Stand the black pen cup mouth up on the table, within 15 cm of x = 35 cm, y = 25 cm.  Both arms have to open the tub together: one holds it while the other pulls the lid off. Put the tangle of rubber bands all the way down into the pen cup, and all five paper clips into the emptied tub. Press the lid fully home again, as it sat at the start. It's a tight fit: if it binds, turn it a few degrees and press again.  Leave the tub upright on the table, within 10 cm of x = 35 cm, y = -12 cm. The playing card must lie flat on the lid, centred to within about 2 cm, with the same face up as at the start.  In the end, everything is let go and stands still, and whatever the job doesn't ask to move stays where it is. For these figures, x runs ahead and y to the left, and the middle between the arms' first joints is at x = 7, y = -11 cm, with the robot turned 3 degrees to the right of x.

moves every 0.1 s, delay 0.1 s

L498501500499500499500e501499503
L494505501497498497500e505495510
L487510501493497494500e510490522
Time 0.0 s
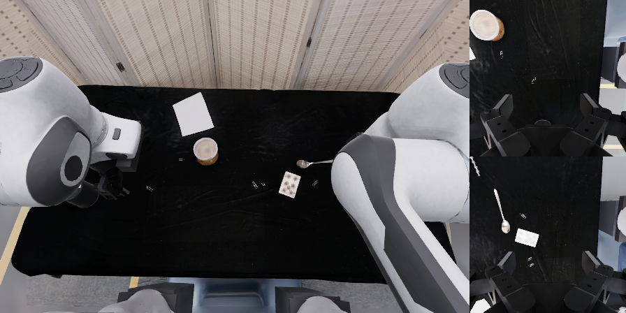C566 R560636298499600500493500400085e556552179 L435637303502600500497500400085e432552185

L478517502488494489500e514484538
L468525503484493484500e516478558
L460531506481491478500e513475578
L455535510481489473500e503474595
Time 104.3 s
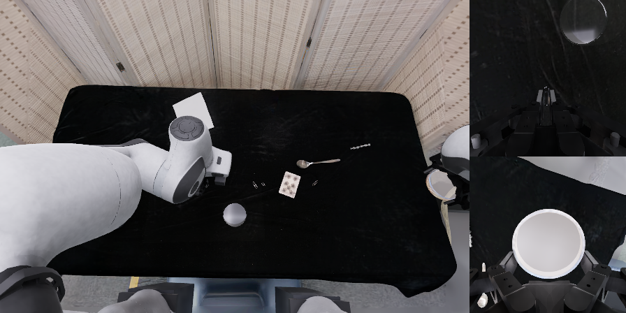C566 R633665303500600499528499404082e568544222 L472692314498600497487497401007e440547241

L515496493502496498493
L513495494502496498493
L512495496502497498493
L510495498502497498493
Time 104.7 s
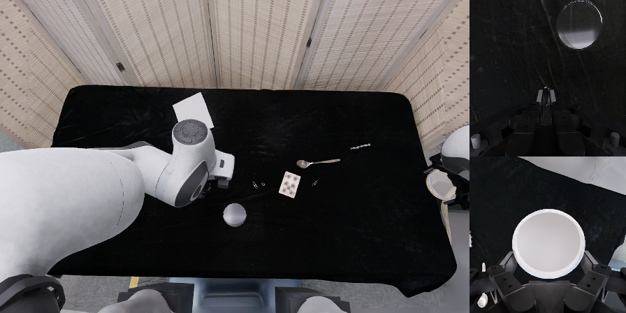C566 R633665303500600499528499404082e568544222 L473692312498600497487497401007e440546241

L508495499502497498493
L508495500502497498493
L508496500502497498493
L507496500502497499493
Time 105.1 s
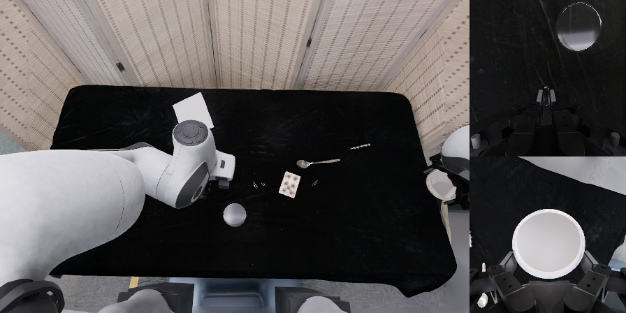C566 R633665303500600499528499404082e568544222 L474691312499600498488498401007e441546240

L505497499
L502498499
hold
hold
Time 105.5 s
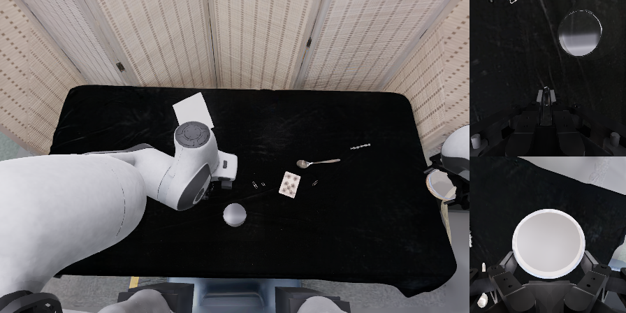C566 R633665303500600499528499404082e568544222 L476690312500600500490500400007e441546239

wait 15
L507501495
L515501488
L527501479
L538501470
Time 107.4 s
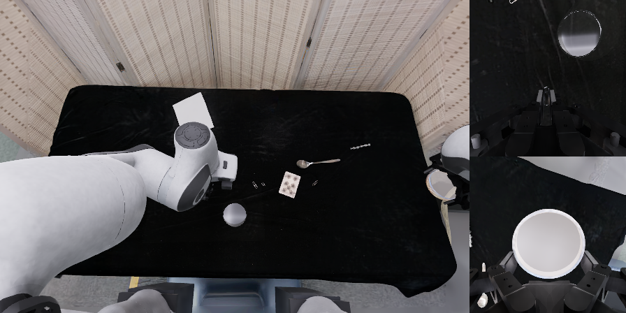C566 R633665303500600499528499404081e568544222 L477691310500600499491499400007e441546238

L540500468
L541500466
L539499466
L532499471
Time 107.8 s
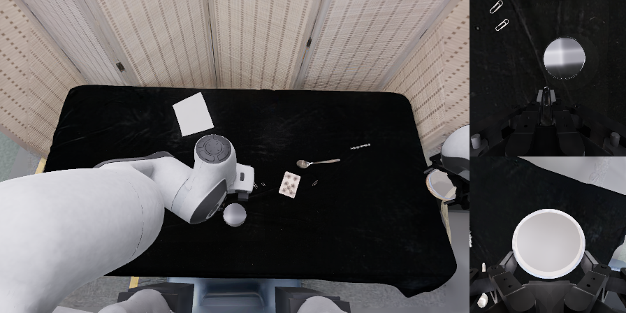C566 R633665303500600499528499404081e568544222 L489692302500600499490499400007e443546237

L526505475
L521512480
L513522486
L508532491
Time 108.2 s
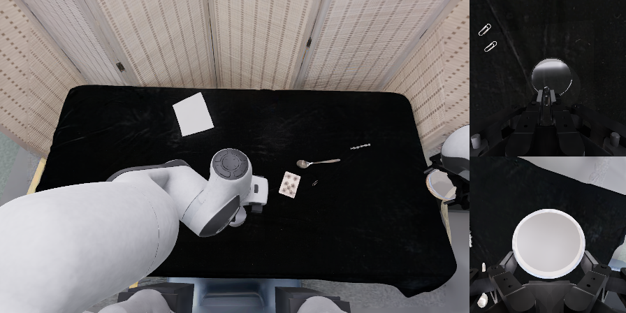C566 R633665303500600499528499404081e568544222 L495693296500600500491500400007e445546237

L506534494
L505533496
L504524498
L505515500
